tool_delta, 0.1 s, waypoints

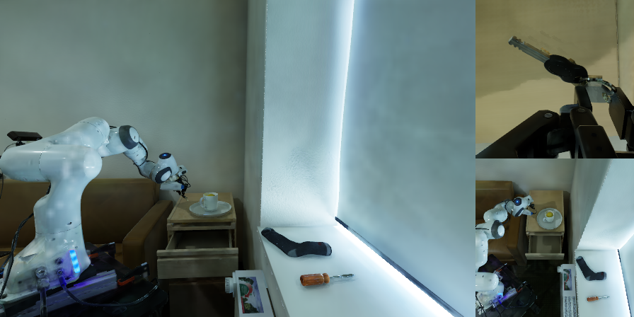R -382 427 1537, 11 81 58, -98 0 19, 22. Camera 844, 0 13 99, 100 1 0

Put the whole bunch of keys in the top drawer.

R500506459499500498478
